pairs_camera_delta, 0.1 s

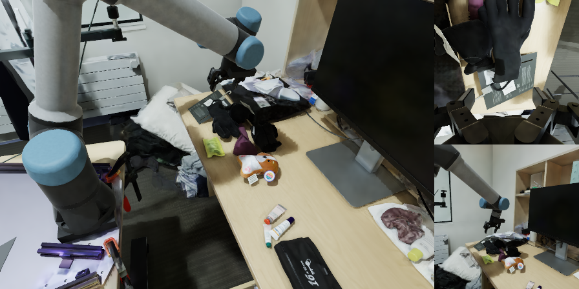R 23 -213 979, -24 53 81, -90 18 -39, 80. Camera 648, 0 -74 -68

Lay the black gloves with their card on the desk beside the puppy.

position x=+0 y=-29 z=-58 rotation rx=-5.2 ry=+4.1 rz=-3.8 grip=-1
